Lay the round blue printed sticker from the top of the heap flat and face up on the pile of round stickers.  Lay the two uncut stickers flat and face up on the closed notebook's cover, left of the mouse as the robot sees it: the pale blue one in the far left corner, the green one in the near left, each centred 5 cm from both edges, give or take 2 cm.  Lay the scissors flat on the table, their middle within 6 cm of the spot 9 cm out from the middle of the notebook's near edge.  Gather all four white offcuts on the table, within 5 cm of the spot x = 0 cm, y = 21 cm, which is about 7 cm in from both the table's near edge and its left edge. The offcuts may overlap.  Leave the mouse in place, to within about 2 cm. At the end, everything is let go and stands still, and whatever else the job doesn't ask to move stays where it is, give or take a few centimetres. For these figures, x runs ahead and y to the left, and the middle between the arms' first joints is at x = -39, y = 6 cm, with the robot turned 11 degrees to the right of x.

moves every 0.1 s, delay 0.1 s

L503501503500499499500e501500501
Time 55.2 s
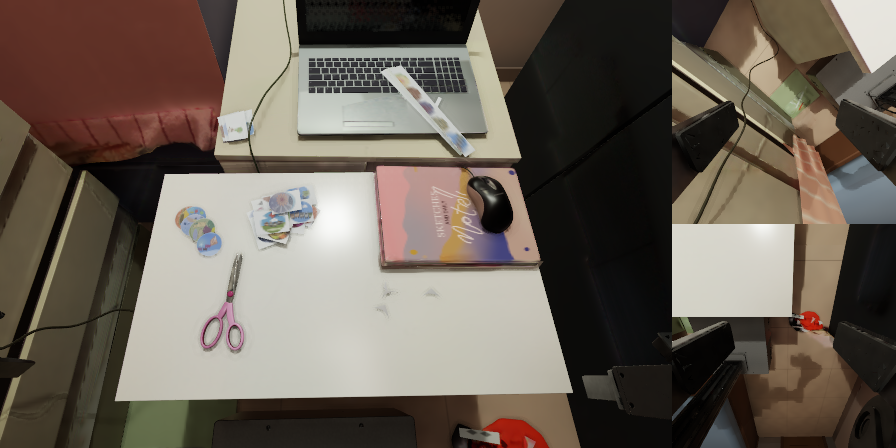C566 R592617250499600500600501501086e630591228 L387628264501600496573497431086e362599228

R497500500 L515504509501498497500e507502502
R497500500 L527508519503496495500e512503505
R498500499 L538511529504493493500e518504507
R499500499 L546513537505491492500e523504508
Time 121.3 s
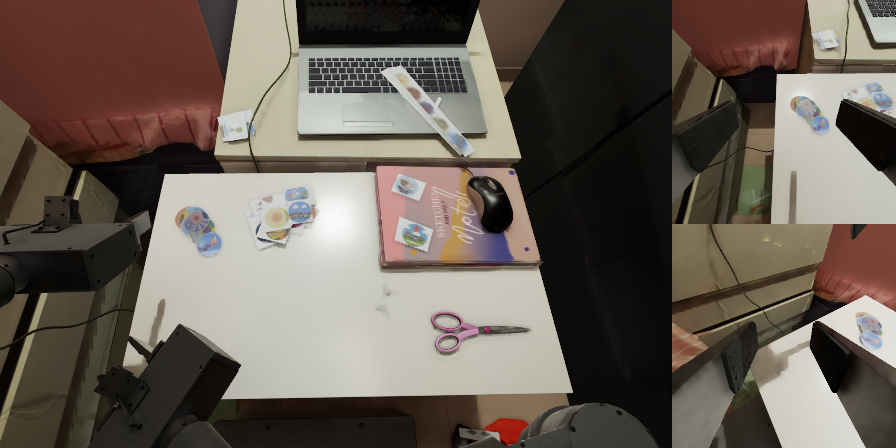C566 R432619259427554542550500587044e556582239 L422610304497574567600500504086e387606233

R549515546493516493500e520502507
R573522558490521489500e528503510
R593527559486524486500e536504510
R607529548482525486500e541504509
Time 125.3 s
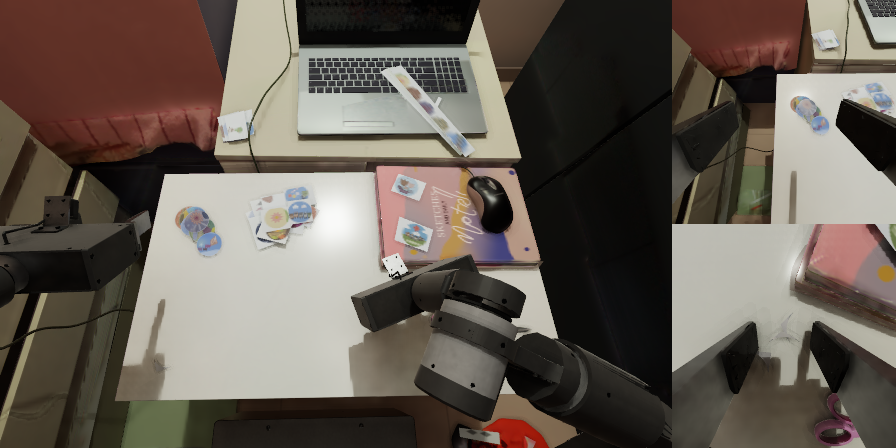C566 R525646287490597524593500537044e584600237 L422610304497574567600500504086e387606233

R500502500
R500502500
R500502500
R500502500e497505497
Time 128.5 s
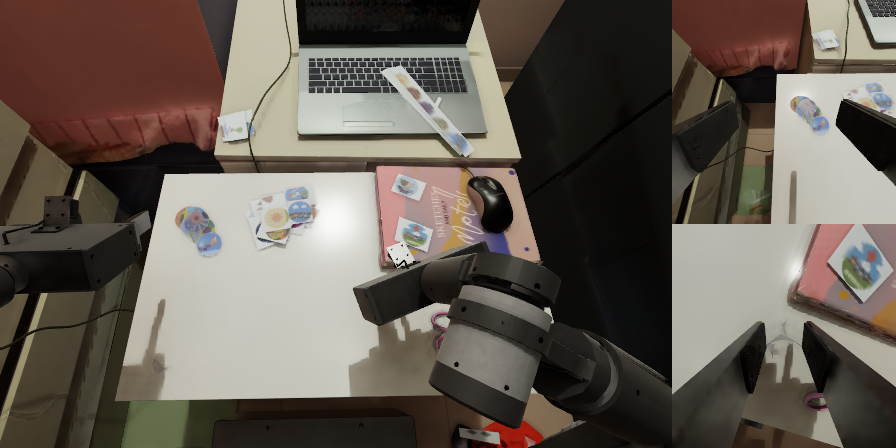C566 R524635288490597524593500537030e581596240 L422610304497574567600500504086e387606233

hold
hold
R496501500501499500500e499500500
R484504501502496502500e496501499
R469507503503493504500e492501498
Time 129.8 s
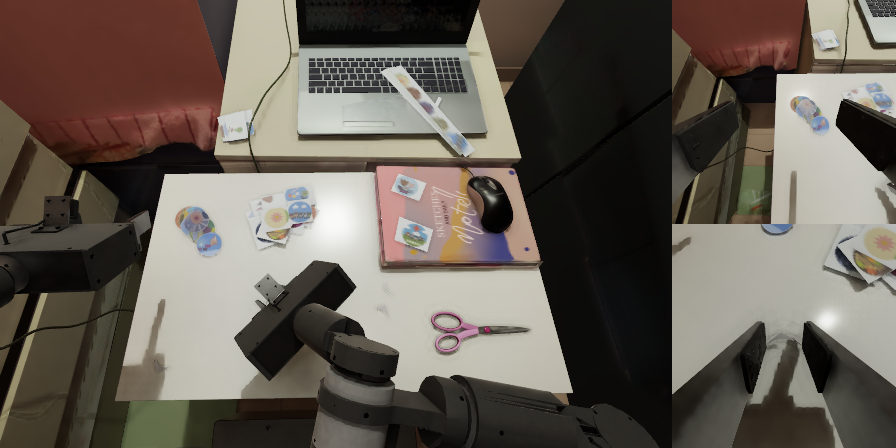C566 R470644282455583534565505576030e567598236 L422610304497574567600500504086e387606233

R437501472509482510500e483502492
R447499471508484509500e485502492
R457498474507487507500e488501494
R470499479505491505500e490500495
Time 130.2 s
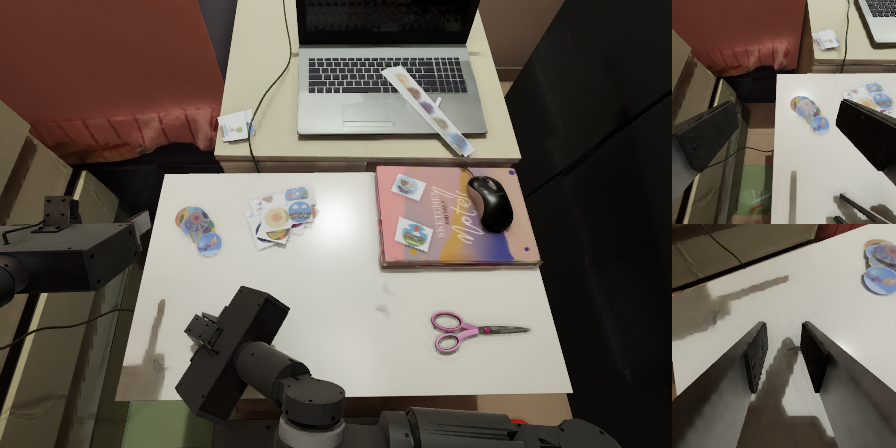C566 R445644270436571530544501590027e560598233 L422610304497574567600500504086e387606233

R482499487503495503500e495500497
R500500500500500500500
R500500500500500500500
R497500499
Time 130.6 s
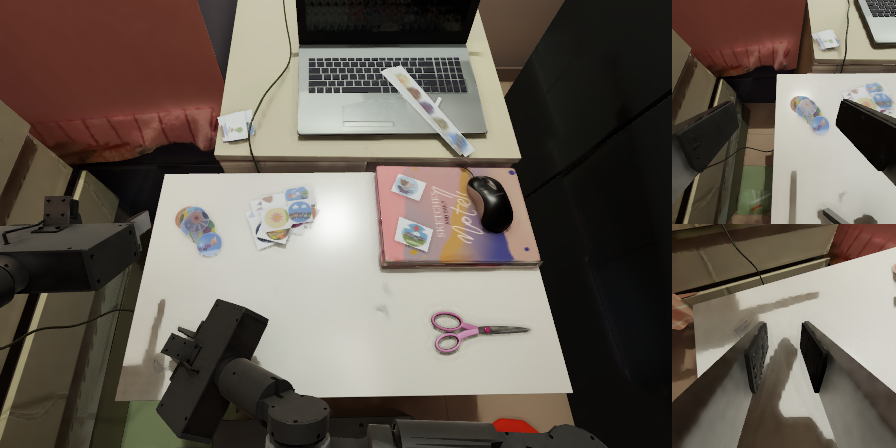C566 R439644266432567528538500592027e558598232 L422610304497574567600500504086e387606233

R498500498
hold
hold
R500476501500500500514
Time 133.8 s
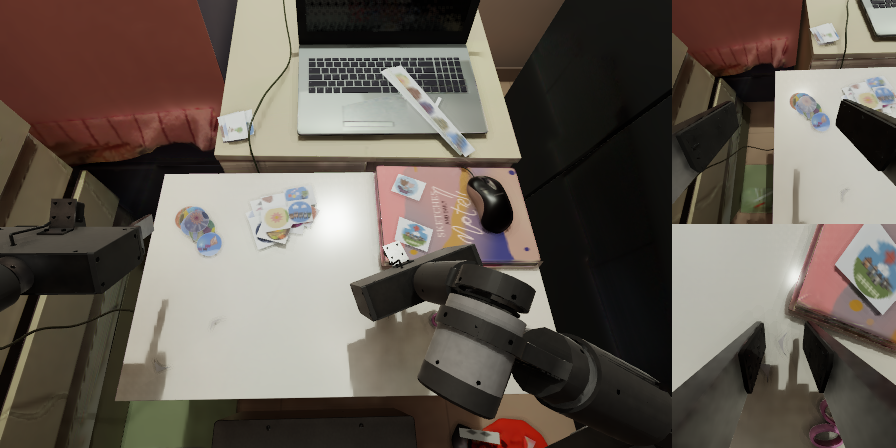C566 R524641292489595529593500536031e584598239 L425614302499577564600503498086e388607233

L554567450476537510500e513510492
L552563441475538507500e513511491
L542549443479532504500e512509493
L527529461487520501500e508506495
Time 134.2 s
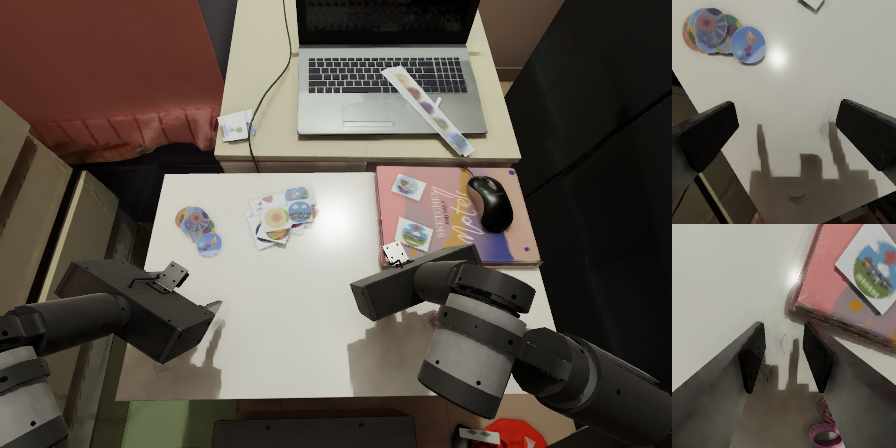C566 R524641292489595529593500536031e584598239 L444638284512593534587507451086e393610230

L510511484495507500500e503502498
L502502497
hold
hold
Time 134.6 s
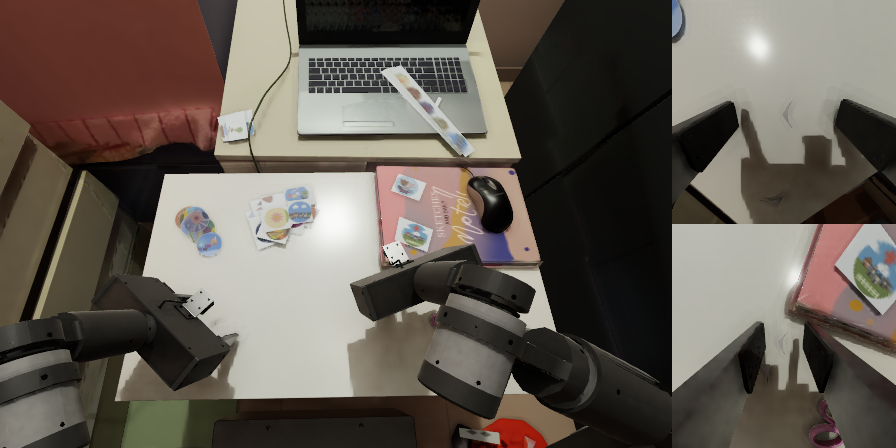C566 R524641292489595529593500536031e584598239 L451646275516597520577501436086e394612229

hold
L500500500500500500460
L500500500500500500460
L500500500500500500467
L500500500500500500480
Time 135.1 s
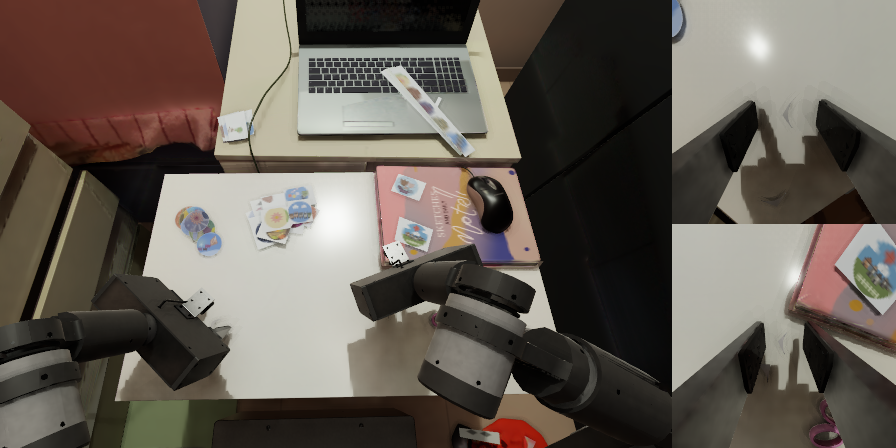C566 R524641292489595529593500536031e584598239 L451646275516597520577501436044e394612229

L500500500500500500493
hold
hold
hold
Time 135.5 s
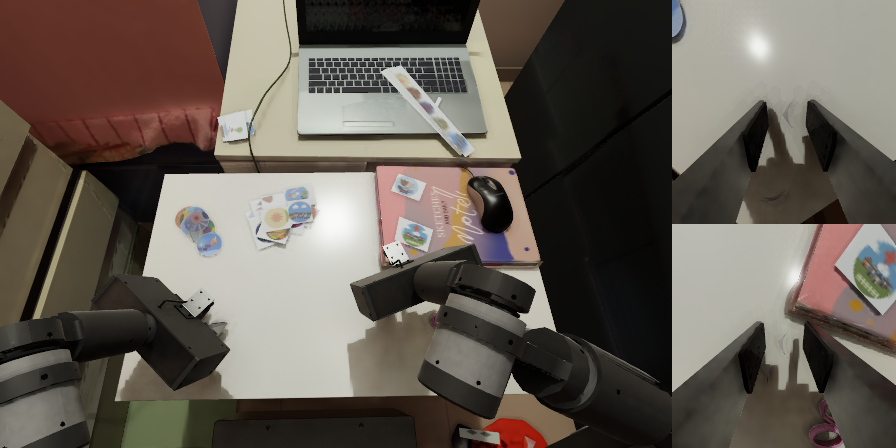C566 R524641292489595529593500536031e584598239 L451646275516597520577501436032e394612229

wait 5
L500501500
L501502500
L501502501500501500500
L501502501
L501502501
L501502501500501500500
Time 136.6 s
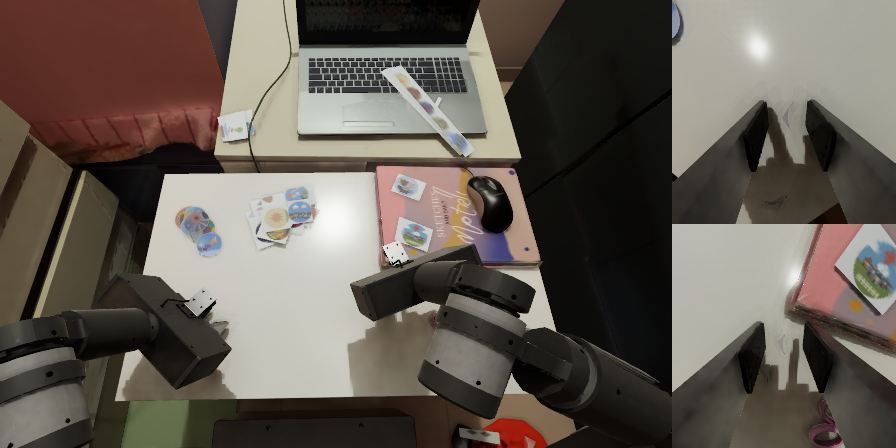C566 R524641292489595529593500536031e584598239 L451646275516597520576501436031e394612229

L501502501
L501502501
L502502500500501500500
L501502500
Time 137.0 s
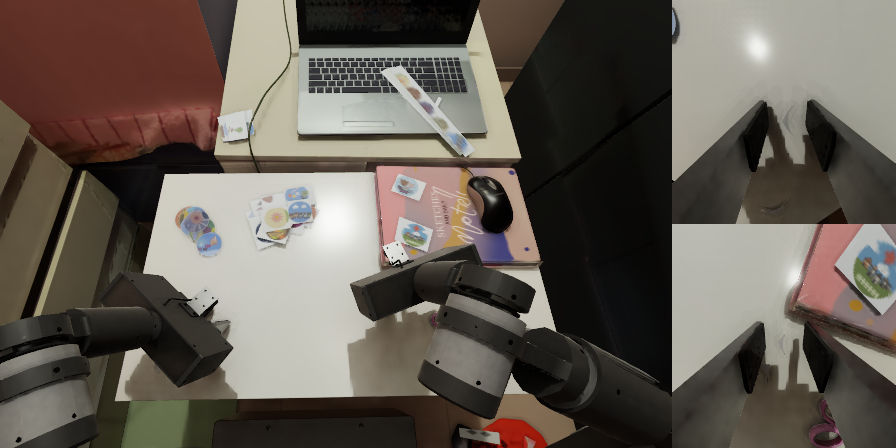C566 R524641292489595529593500536031e584598239 L452647276516597520576501435031e394612229

hold
L500502500
L500503500
hold
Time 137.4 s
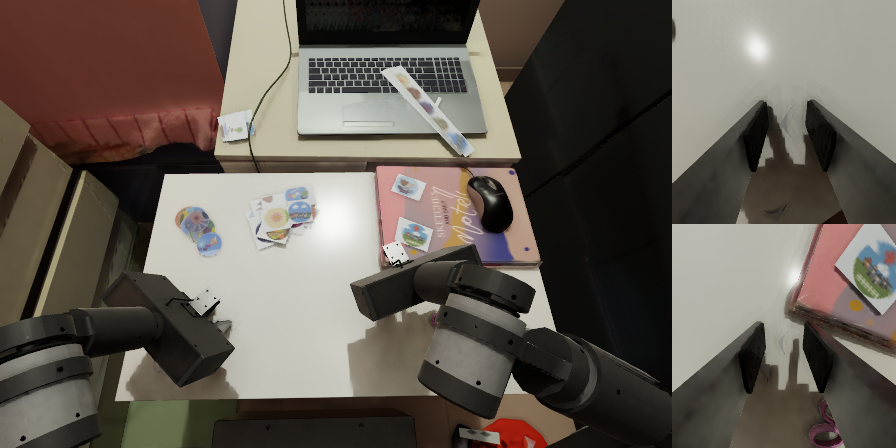C566 R524641292489595529593500536031e584598239 L453647276517597520575501434031e394612229

hold
L500501500
L500502500
L500503500
L500502500
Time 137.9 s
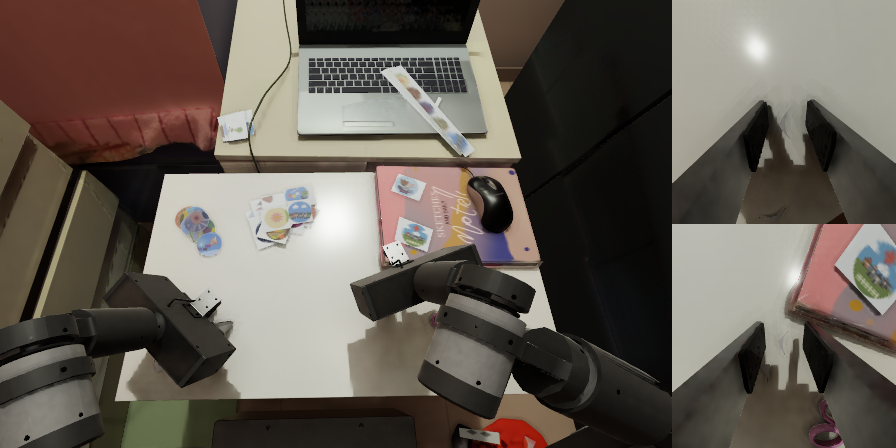C566 R524641292489595529593500536031e584598239 L453648275517597520575501434031e394612229

L500500500
hold
L500500500
L499499499
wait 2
L499501499
L499501499500500500469
L500500500500500500469
L500500500500500500492
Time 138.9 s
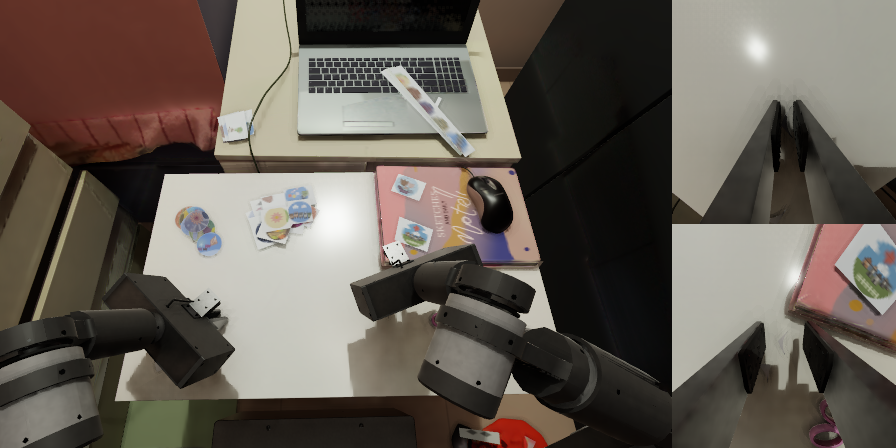C566 R524641292489595529593500536031e584598239 L452648275517596520575501434009e394612228

L500500500500500500492
L500500500500500500492
L500486500
L500472500
L501466500
L501467501
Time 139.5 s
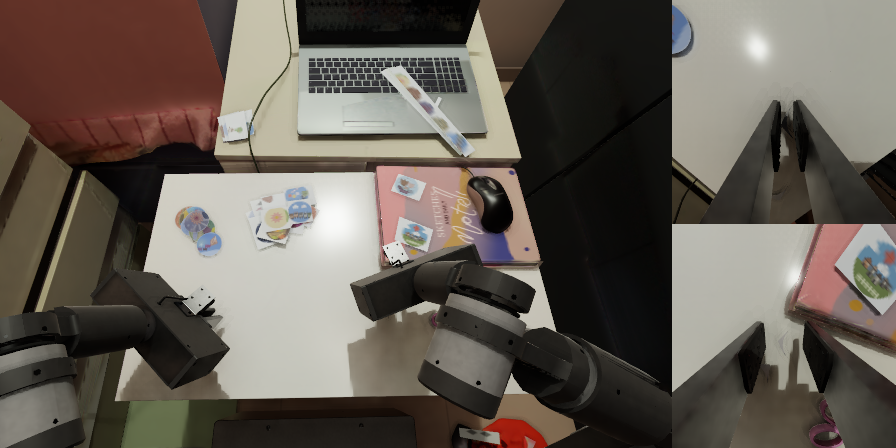C566 R524641292489595529593500536031e584598239 L452643275516597520575501434009e395610230

L501481501
L500495500
hold
hold
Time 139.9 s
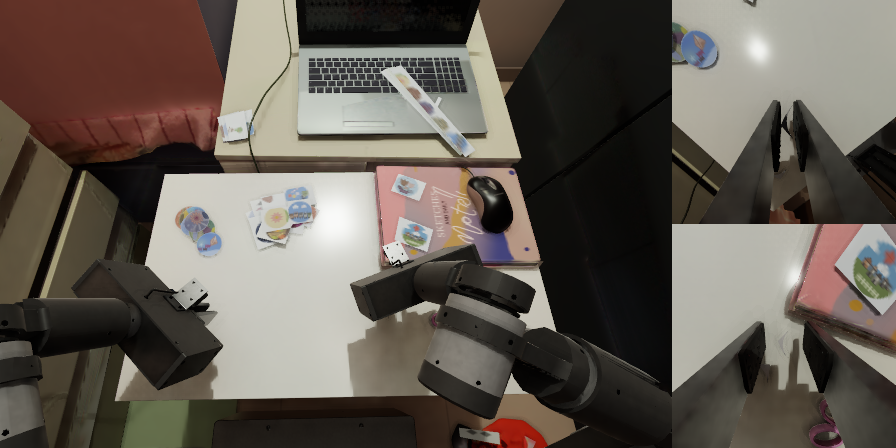C566 R524641292489595529593500536031e584598239 L452635275516597520575501434009e397606233

hold
L487512492497503503492e492505497
L461534475491509510492e477513490
L455537470489510511492e474513488
L477518484494504505492e486506494
L495503497
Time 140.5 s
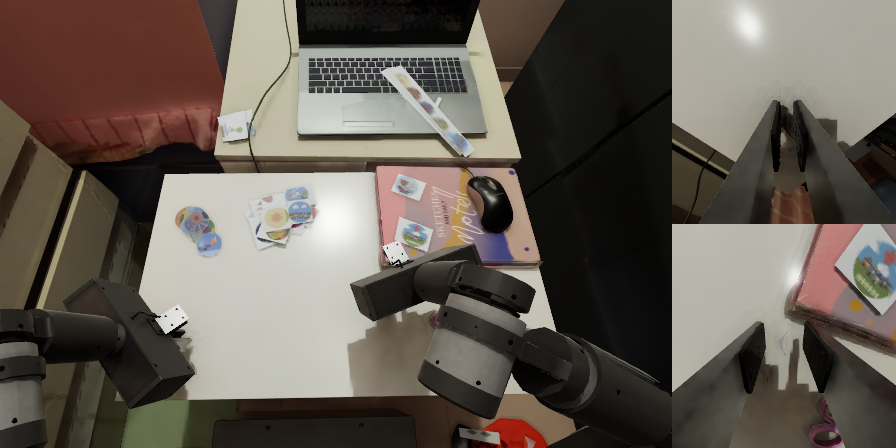C566 R524641292489595529593500536031e584598239 L439646266507599508568501427009e391610230

hold
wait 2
L500504500
L500508500
L500506500500500500514
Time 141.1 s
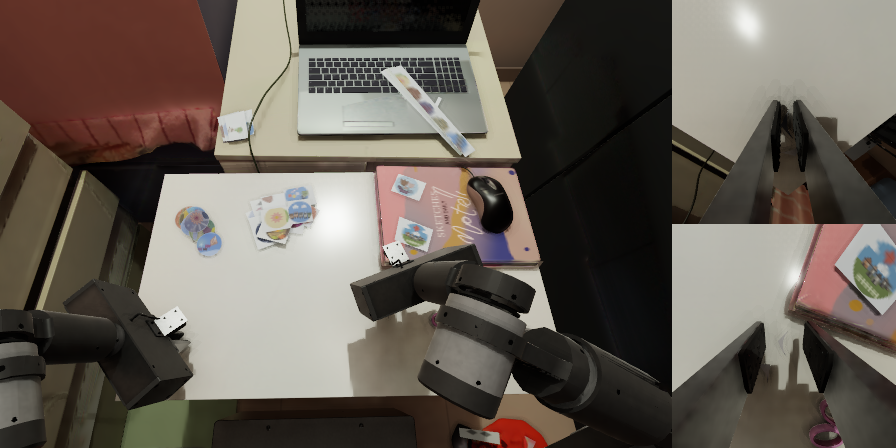C566 R524641292489595529593500536031e584598239 L439647266507599507568501427009e390610230

L500501500500501500512
hold
hold
hold
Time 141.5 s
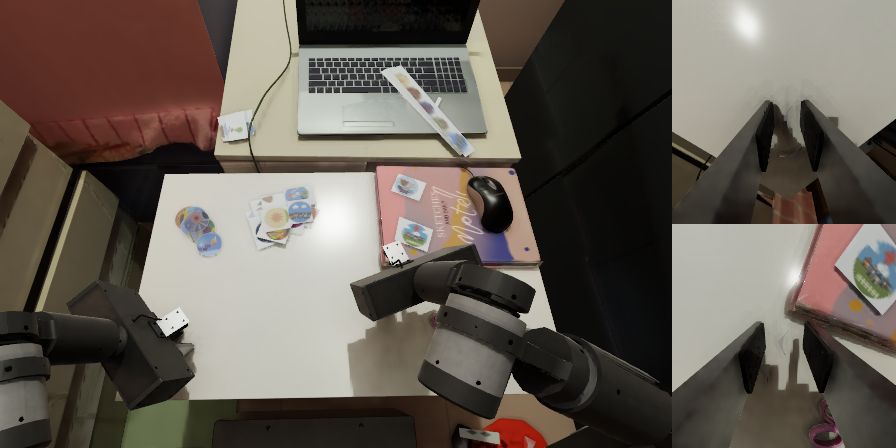C566 R524641292489595529593500536031e584598239 L439647266507599507568501426021e390611230

hold
L500487500500500500540
L500474500500500500540
L485464501500500500540
L469459502500500500525
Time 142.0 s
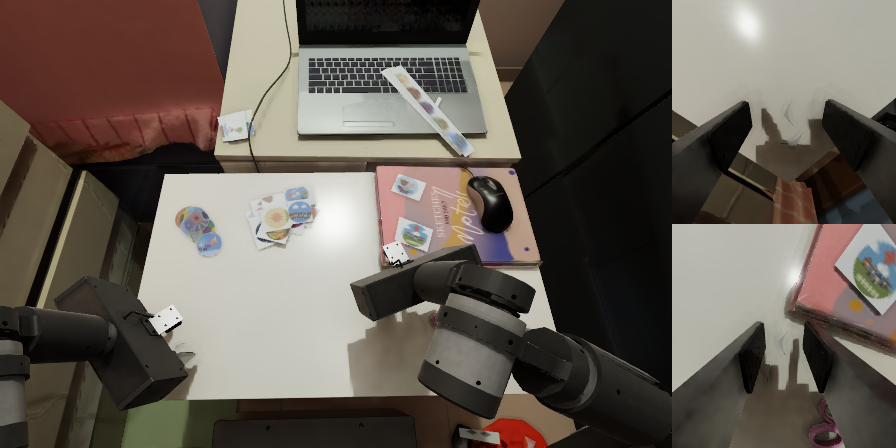C566 R524641292489595529593500536031e584598239 L438640266507600507567500426070e390608232

L465458501500500500507
L464457502e474470516
L465457502e468465516
L463456502
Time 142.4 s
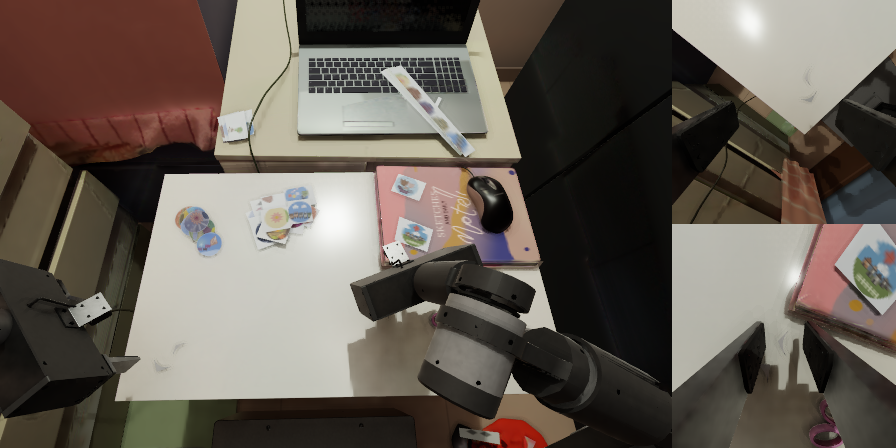C566 R524641292489595529593500536031e584598239 L423622266507600507568500426086e383598237

L464456502
L464456502e470461507
L480475502e475474503
L494493501
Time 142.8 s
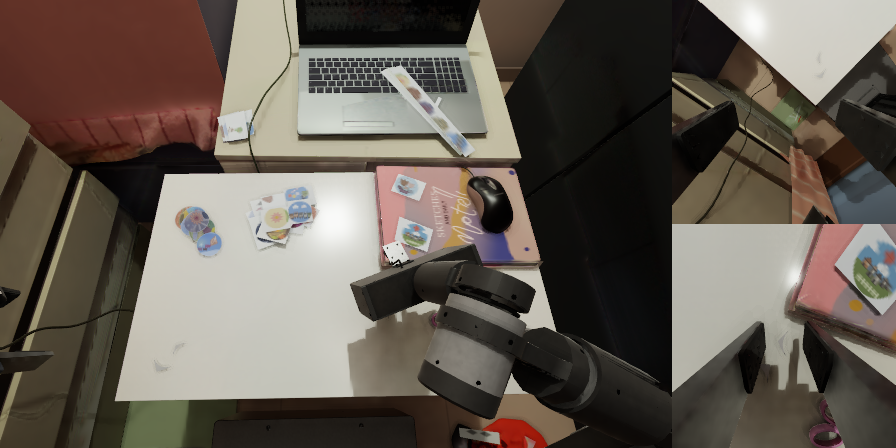C566 R524641292489595529593500536031e584598239 L409605267507599507567500426086e373585241

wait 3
R500501500
R500502500
R499503500
R500503500
R500502500
